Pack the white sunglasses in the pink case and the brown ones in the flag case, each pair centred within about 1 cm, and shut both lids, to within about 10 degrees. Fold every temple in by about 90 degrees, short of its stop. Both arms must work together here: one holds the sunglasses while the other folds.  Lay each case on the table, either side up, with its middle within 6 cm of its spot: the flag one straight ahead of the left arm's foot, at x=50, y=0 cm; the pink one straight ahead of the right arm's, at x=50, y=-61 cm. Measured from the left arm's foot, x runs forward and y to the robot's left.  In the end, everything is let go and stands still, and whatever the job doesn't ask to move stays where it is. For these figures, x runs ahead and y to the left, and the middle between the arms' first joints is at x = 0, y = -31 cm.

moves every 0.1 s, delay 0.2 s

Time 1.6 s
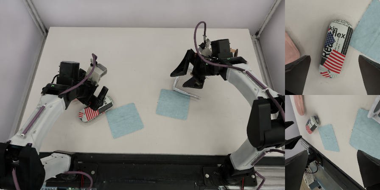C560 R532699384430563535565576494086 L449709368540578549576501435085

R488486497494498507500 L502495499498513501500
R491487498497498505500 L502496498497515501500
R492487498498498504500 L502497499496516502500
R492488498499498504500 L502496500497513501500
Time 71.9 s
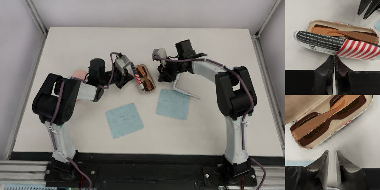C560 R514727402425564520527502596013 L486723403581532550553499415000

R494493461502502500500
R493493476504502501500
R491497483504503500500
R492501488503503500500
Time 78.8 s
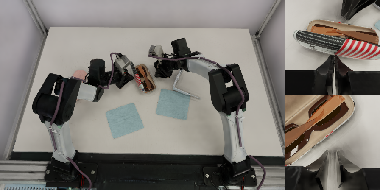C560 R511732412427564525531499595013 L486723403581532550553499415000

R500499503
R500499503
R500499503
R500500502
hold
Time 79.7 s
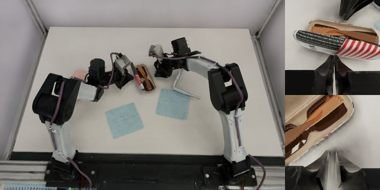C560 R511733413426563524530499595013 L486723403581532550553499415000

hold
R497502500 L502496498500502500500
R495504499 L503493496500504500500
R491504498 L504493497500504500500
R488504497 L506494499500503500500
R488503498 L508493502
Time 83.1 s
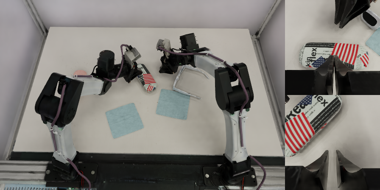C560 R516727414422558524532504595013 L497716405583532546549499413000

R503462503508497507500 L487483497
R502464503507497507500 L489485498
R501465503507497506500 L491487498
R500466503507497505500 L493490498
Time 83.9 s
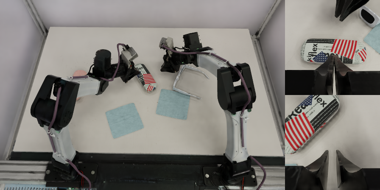C560 R518724415420555524532504595013 L494714403583532545549498413000

R500476503506498503500 L497493500
R499487502504499501500
R499499501 L500503500
R499506502 L500504500
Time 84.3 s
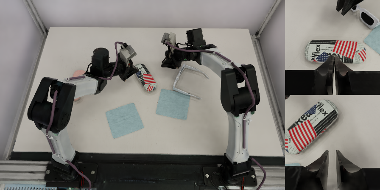C560 R518716415418551526531501595013 L492710404583531547549500413000

R499506502 L501503500
R499506502 L501502500
R500505502 L500502501
R500506501 L500502501
R500506501 L500502501
R500505501 L500502501
R501506501 L500502501
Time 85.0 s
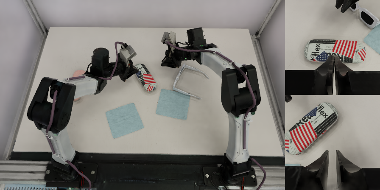C560 R518714415417549526530499595013 L492710403583532546549500413000

R501506501 L500502501
R501506501 L500502500
R501505501 L500502500
R501504501 L500502500
R501502500 L500502500
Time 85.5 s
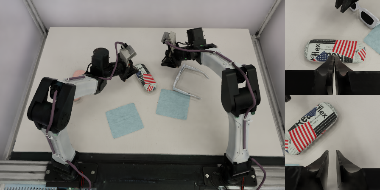C560 R518715416417549527530499595013 L492710403583532546549500413000

hold
hold
hold
hold
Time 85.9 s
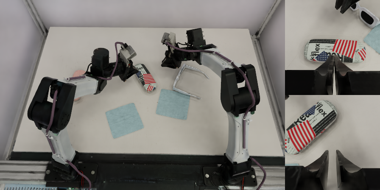C560 R518716416418550527530499595013 L492711403583532546549499413000

hold
R494491488504500503500 L501500501498495500540
R488483476507499506500 L502501502496490501540
R484477466510499508500 L502502503494485501540
R478466461514499510500 L502502503493482501540
R474457463518499512500 L504501501492481501540
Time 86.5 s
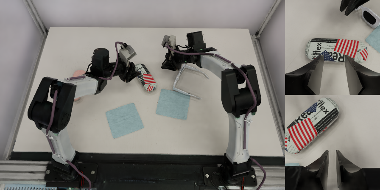C560 R518718412417549527531499595013 L492711404581533549552499415039

R474459465519500513500 L502499502492481501532
R476466465518501513500 L500496503492480501509
R477472464517501513500 L500493504493479501500
R478474463517501513500 L500489505494479501500
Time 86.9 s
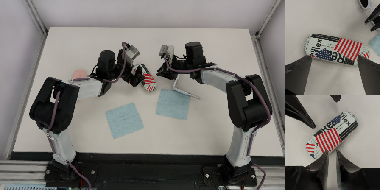C560 R511712399413539530529490595013 L493715404572539557564495423083

R478472463517501513500 L502484506495479501500
R478470464518502514500 L502479508496479500500
R479469464518502514500 L503475510497478499500
R479469463518502514500 L502476510497478499500
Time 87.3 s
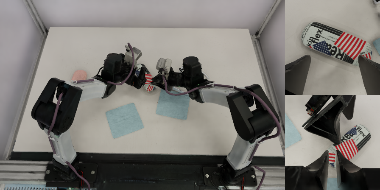C560 R505710387410528533528481594013 L493719403561548563575491435084

R480470462517503514500 L502477509497478499500
R482470462517503515500 L502479509497478500500
R483470462517503515500 L502481508496478500500
R484470462517504515500 L502484507496478500500
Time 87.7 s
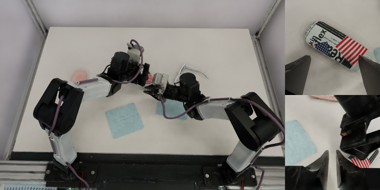C560 R497706374407515533528471591012 L494718405548552570585490448084

R485470463517504516500 L501489506495478501500
R492472476513504513500 L500495506493476502500
R500476490509505510500 L500498505491474503500
R506483502505506507500 L499499504490471503500
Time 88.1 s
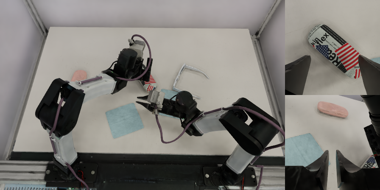C560 R489703361405501532529461588012 L496714406536555575593489464084

R508491503503505504500 L498498503490470503500
R507494501502504503500 L497499501490469504500
R507496500501503502500 L495500500490469504500
R506497499 L494500498490469505500
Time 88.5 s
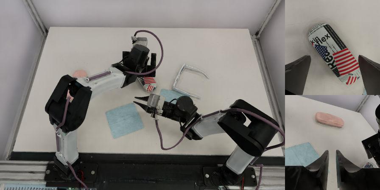C560 R488699359406494534533458585012 L498715408521562576598489482084

R504496499 L493500497490469505500
R502495499 L492500496490469506500
R500496499 L492500494489469507500
L490501491489469508500
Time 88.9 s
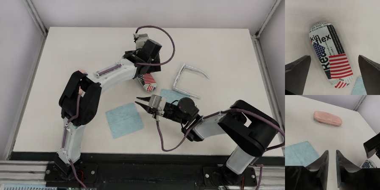C560 R490699359407493536535458584012 L500715411499570571599491510084

L489501489489469508500
L486510485491476508500
L483518484494484508500
L482515482496490509500
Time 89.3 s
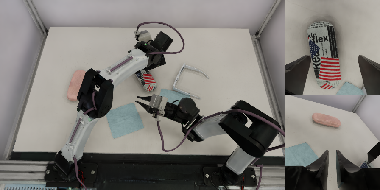C560 R490698360407492536536458583012 L503716414482577562593493535084

L487514488499494507500
L491511493501495506500
L492514494502496506500
L494508496503497505500
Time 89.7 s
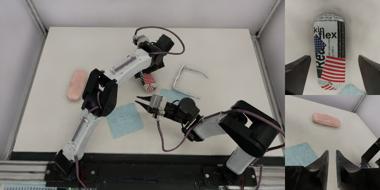C560 R490698360407492536536458583012 L500722410475580555590499543084

L496506499504497504500
L497503500504497504500
L498503500505497504500
L497504499504497504500
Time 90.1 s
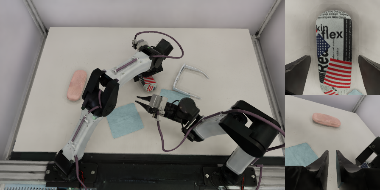C560 R490698360407492536536458583012 L499727409473580553590501544084

L496507498503497504500
L496507498503498504500
L497504498504498504500
L496502498503498505500
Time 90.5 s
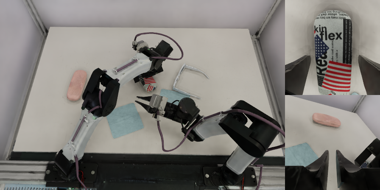C560 R490698360407492536536458583012 L499729410474580554590500544084

L497498499503498504500
L498495499504498504500
L497495499504498504500
L497495499503498504500
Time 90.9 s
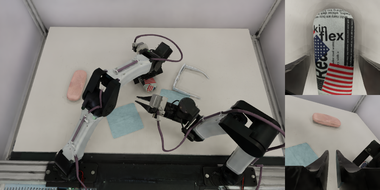C560 R490698360407492536536458583012 L499731409474580554590500544084

L497496498503498504500
L497496498502498503500
L496497499501498503500
L496498499
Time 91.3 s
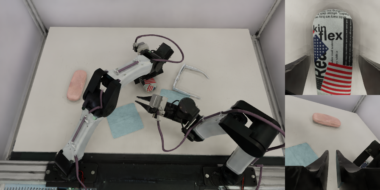C560 R490698360407492536536458583012 L499731409472578556590500545084

L497499499
hold
hold
L501498501
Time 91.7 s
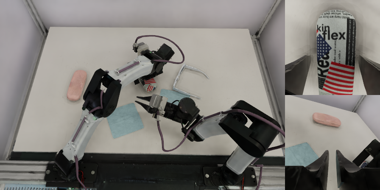C560 R490698360407492536536458583012 L498730409469577556589502546084

L502498502
L502499502
L502499502
hold
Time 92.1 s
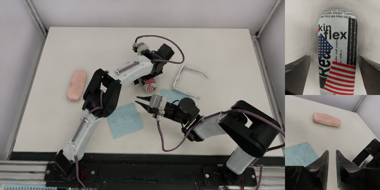C560 R490698360407492536536458583012 L498730409469577555589503546084

hold
hold
hold
hold
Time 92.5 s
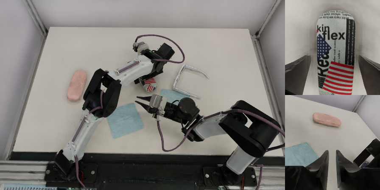C560 R490698360407492536536458583012 L498730409469577556589502546084

hold
L501501500500501499492
L502501500500501499492
L502501500500500499484
L502501500500500499484
L502501500500500499484
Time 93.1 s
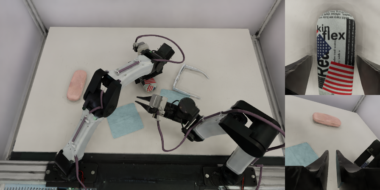C560 R490698360407492536536458583012 L498730409469577556589502546076

L501501500500500499484
L501491500499500499484
L501481500499500500484
L485468505500497500492
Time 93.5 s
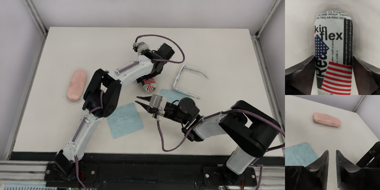C560 R490698360407492536536458583012 L498730409469577556589502546061

L468456510500493500492
L454460511500491500492
L444459515500489500490
L446459515502490499490
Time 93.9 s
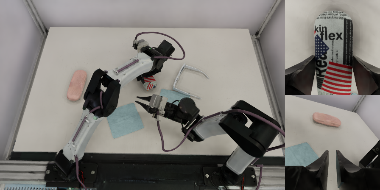C560 R490698360407492536536458583012 L497726410468578554588503547061

L450461513503491499490
L454465511504493499490
L453471510503493499490
L450477510502493500490
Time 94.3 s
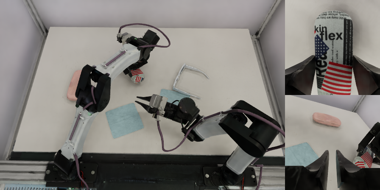C560 R490698360407492536536458583012 L483723415462578549582504557061

L449479513502493499490
L449479515503493499490
L465478510504496499490
L466477511504496499490
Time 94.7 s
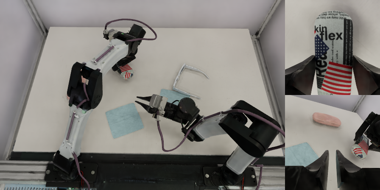C560 R490698360407492536536458583012 L467721419457579545576505565061

L465478511505496499490
L458479513505495499490
L451483515505493499490
L448487516504492500490
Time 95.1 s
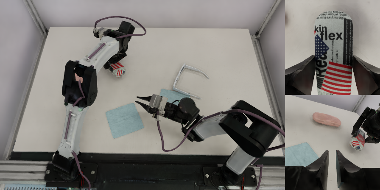C560 R490698360407492536536458583012 L458721422455579542573505569061

L454488514504493500490
L464497512504494500490
L472503511504495500490
L477509510503495500490
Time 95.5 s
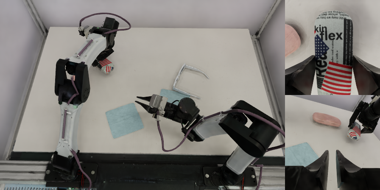C560 R490698360407492536536458583012 L443722426451578538565504576061

L480512507501496500490
L484515505501496501490
L488516503500495501490
L491514501501495501490
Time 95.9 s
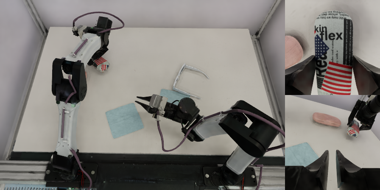C560 R490698360407492536536458583012 L438723429450578538562501578061

L492512501501495501490
L491509502502495501490
L491508502502495501490
L490509501501494501490
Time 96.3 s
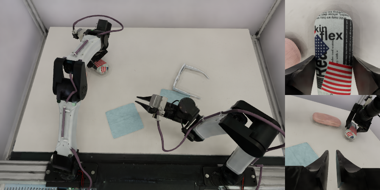C560 R490698360407492536536458583012 L436728429449578536560502580061

L489508500501495501490
L489506500501495502490
L490503500501496502490
L490503499500496502490
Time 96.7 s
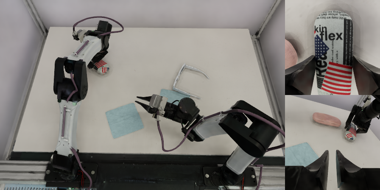C560 R490698360407492536536458583012 L436730430449578535559501581061

L490503499500497502490
L490503499500497502490
L491503499500497502490
L492503499
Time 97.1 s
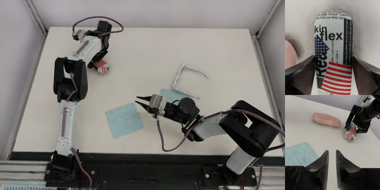C560 R490698360407492536536458583012 L436730430449578536558501582061

L494503498
L497503498
L498503498
L499503498
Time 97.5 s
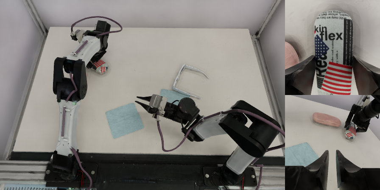C560 R490698360407492536536458583012 L434730430447577535556501583061

L499503498
R500494513494502506500 L499503498499500500525
R499488527489503511500 L499503498499500500525
R498481538484505517500 L500502498499501500521
R496472546483506521500 L502497501
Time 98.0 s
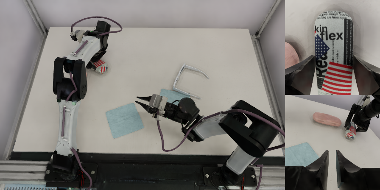C560 R490698360407493537537461584012 L434731430446577534555502583073

R496467544483505523500 L504478502
R496466543483505524500 L504462503
R498467544482506524500 L504448503
R498469545481507524500 L504435504
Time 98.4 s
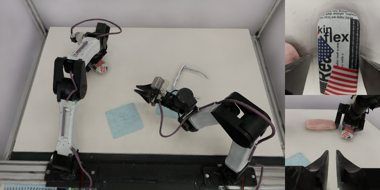C560 R489695373411487544546482587012 L433732429446578532555504583085

R499469546481508524500 L501441494504508500500
R500470547481508523500 L498452481505515502500
R501472548480508523500 L496464470505521504500
R502475549479508522500 L496459477511525503500
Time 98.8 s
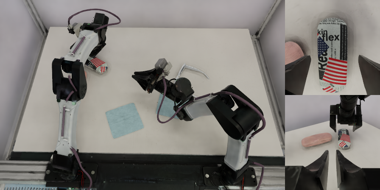C560 R487688385417478552552507585012 L433721430446577535556502583085

R501479549478508522500 L499457490517528501500
R501482549477508521500 L500462494519529500500
R501483549476508521500 L500469493519530501500
R502484550476508521500 L501473492518531501500
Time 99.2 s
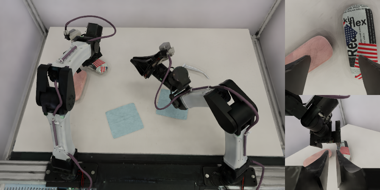C560 R487680397425472560553528580012 L429717417449575542569506572085

R504489538482507515500 L503473493518532501500
R504496525488505509500 L504472493519532501500
R504502513492504504500 L505471493520532501500
R503502508496503503500 L505472491519533502500
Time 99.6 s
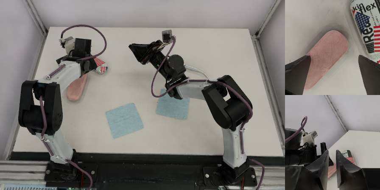C560 R486674410434471570549554568012 L425717406461570560585502553085

R503499507498503502500 L506471491519533502500
R502497506 L506472491519534503500
R502497506 L509473499517528502500
R501496504 L511474499516527502500
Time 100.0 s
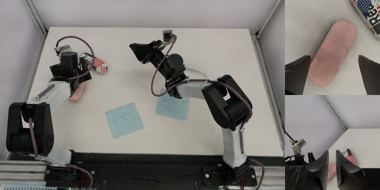C560 R487675411436474572549558565012 L422716398474564572594499535085

R501497502 L512476500515526502500
L511479496514525502500
L511479499513520502500
L512478502513519502500
